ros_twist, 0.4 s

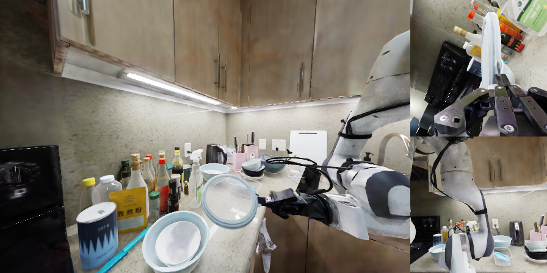R 409 153 151, 66 75 -2, 33 -31 -89, 3. Camera 176 480 391, 89 -46 -7, -46 -89 0

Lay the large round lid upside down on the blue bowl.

twist: {linear: {x: 0.035, y: 0.203, z: -0.033}, angular: {x: 0.36, y: 0.48, z: 0.28}}
gripper: {position: 0.000}
